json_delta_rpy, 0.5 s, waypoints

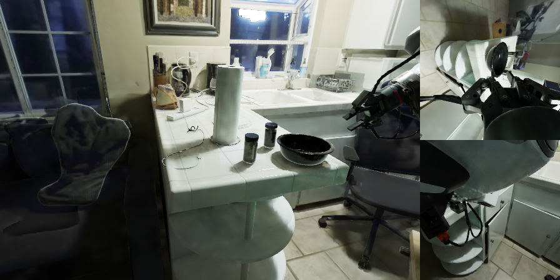R 374 -265 122, 60 55 -58, 41 42 81, 42. Camera 295 575 341, 58 -72 -38, -78 -63 1

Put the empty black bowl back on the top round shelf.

{"arm": {"position": {"x": 2.6, "y": -11.2, "z": -33.7}, "rotation": {"roll": 4.8, "pitch": -2.6, "yaw": 2.8}}}
